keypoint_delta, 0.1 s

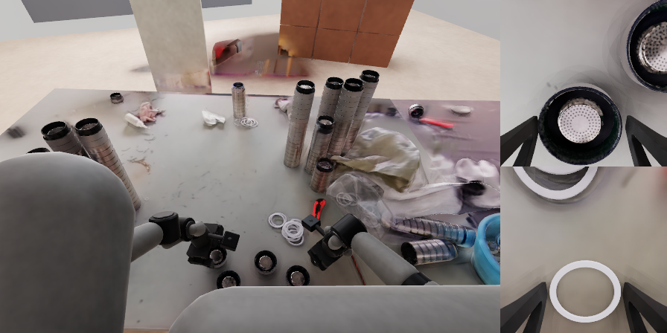R 222 758 336, -10 99 14, 82 0 58, 63. L -109 728 330, 30 95 -7, -24 1 -97, 74. Base. Camera 771, 0 72 69, 100 0 0

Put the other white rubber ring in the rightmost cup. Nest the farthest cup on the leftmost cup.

R500501499509499508490499494 L500500501505499515498499486 B500500500
